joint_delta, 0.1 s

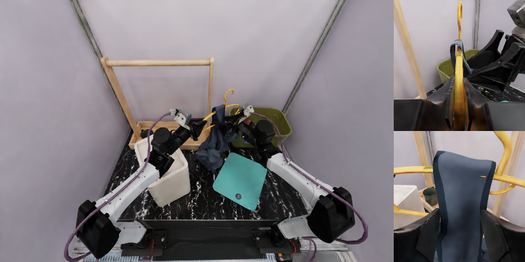R joints 23 83 67 26 -21 4, 406 -58 387, 70 70 17, 71 -71 -1, 57. L joints -32 76 66 28 14 -4, 353 30 434, 65 -70 29, -73 -68 -2, 11. Camera -115 55 869, 69 0 -73, -1 -100 -1

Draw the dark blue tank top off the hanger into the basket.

R500500501502499500481 L502499499501507499489
